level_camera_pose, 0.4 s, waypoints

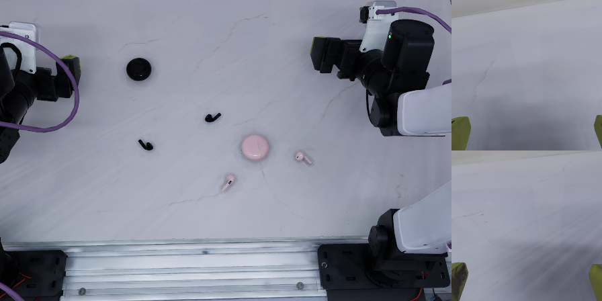R 221 621 495, -22 43 88, 97 16 16, 94. L -338 632 467, 2 43 90, 99 9 -6, 94. Camera 706, 0 91 41, 100 0 0
R555655374478543588597516516094 L416658367502543590599509494094

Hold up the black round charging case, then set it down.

R555655371482559579598521507045 L422657361510548587598508484045
